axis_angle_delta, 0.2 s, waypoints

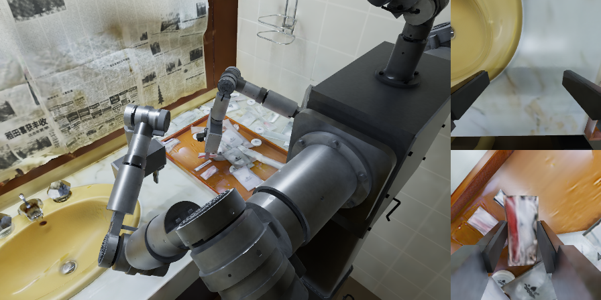R 533 -18 61, 17 17 -97, 71 -70 0, 29. L 512 266 113, 12 -1 -99, 1 -100 1, 77. Camera -133 549 864, 53 -52 -67, -71 -71 0

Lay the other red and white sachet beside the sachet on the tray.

right position: -7.5 2.3 -1.6; rotation: 0.01 0.00 1.00 35.2; gripper: 1.8
left position: 0.0 0.0 0.0; rotation: 0.42 -0.07 0.90 0.1; gripper: 7.6
